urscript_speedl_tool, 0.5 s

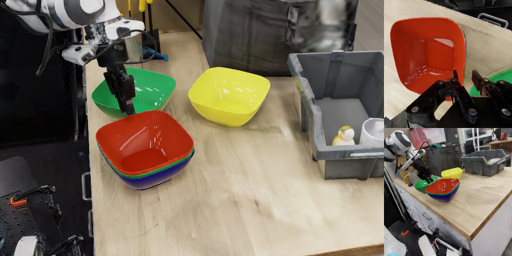R -159 733 1021, 21 93 -30, -47 37 80, 32. Camera 856, 0 61 79, 100 0 0

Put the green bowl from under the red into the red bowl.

speedl(in_tool([-0.024, 0.245, -0.105, 0.01, -0.32, -0.82]), a=5)
rq_move(162)
